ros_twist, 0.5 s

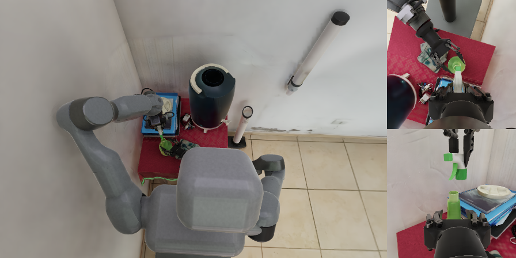R 426 213 131, 52 79 -31, 83 -55 -1, 64. L 453 222 252, 2 -1 -100, -31 95 -1, 26. Camera -43 2 1305, 44 3 -90, 5 -100 0

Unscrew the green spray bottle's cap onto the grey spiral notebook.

right_twist: {linear: {x: -0.057, y: -0.086, z: 0.032}, angular: {x: 0.00, y: 0.00, z: 0.00}}
right_gripper: {position: 0.065}
left_twist: {linear: {x: 0.073, y: 0.028, z: -0.028}, angular: {x: -0.01, y: 0.00, z: 0.56}}
left_gripper: {position: 0.000}
